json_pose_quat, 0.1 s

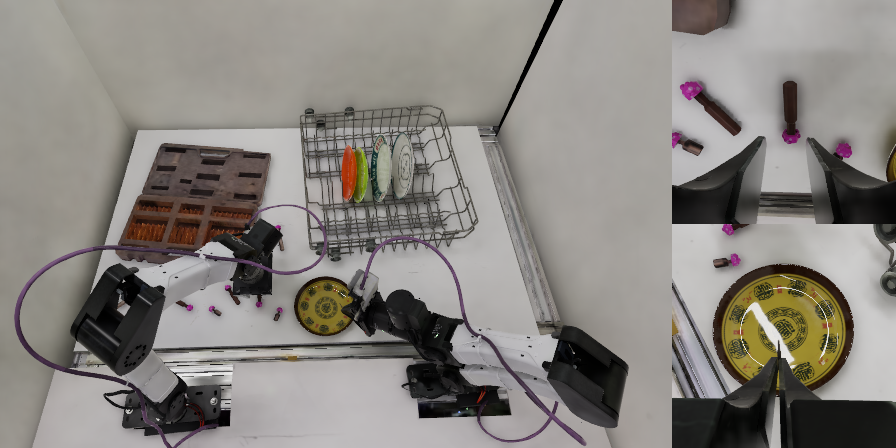R 163 -83 72, 54 75 -39, 81 -59 0, 2. L 236 128 43, 26 1 -96, -5 -100 -3, 35. Camera -166 -9 984, 52 -7 -85, -10 -99 2
{"right": {"position": [0.163, -0.083, 0.072], "rotation": [0.251, -0.742, -0.379, -0.492], "gripper": 0.002}, "left": {"position": [0.236, 0.128, 0.043], "rotation": [0.010, -0.991, 0.026, -0.133], "gripper": 0.035}}

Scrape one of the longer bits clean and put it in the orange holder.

{"right": {"position": [0.161, -0.087, 0.064], "rotation": [0.247, -0.749, -0.379, -0.485], "gripper": 0.000}, "left": {"position": [0.252, 0.123, 0.048], "rotation": [-0.002, -0.986, 0.024, -0.166], "gripper": 0.036}}
